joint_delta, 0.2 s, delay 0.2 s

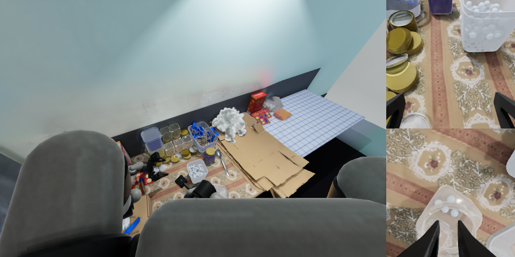R joints 19 13 -51 -107 -13 70 0, 284 76 86, 20 22 -96, 75 -66 0, 18. L joints -5 13 26 -40 -27 -44 -79, 449 227 90, 27 -81 -52, -95 -31 0, 89. Torso joints 440. Base. Camera 67 59 804, 69 1 -72, 0 -100 -1

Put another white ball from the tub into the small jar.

R498512491444500539499499 L500500500500500500500501 B500500500
